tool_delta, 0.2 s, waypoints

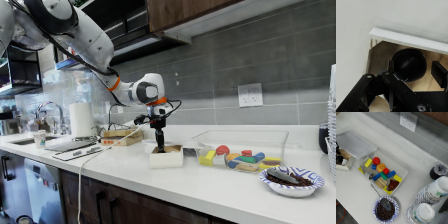R -53 230 862, 0 100 1, -10 -1 99, 60. Camera 279, -1 6 100, 100 10 0

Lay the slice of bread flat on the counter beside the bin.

R503493426501498481501
